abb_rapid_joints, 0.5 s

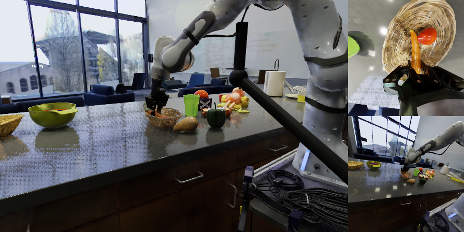R joints 23 21 2 -115 -4 147 14, 594 267 47, 17 5 -98, -21 98 1, 37. Camera -225 815 279, 76 -61 -24, -63 -78 0
MoveAbsJ [22.8,21.3,1.7,-114.9,-3.7,146.7,14.3], vmax, fine, tool0;
g_MoveTo 37.1;

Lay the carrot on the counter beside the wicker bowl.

MoveAbsJ [23.4,20.7,1.0,-114.3,-4.8,146.8,15.4], vmax, fine, tool0;
g_MoveTo 0.1;
